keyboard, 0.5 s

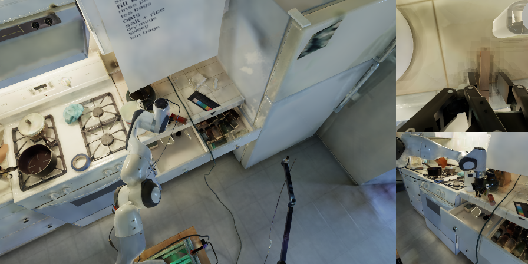R -228 1416 776, -12 98 16, 95 6 31, 34. Camera 1436, 0 89 46, 100 0 0

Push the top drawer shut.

> d14 r38 s36 x34
